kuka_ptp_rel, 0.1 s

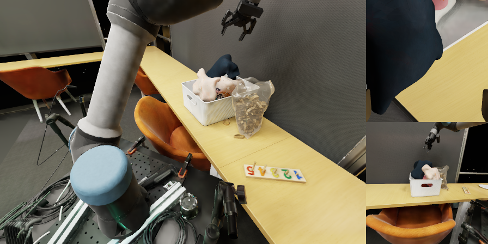R joints -203 -57 47 -82 -64 134, 763 -58 415, 20 39 -90, -42 86 28, 85. Camera -77 -257 536, 68 40 -61, 49 -87 -3

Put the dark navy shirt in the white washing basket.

END
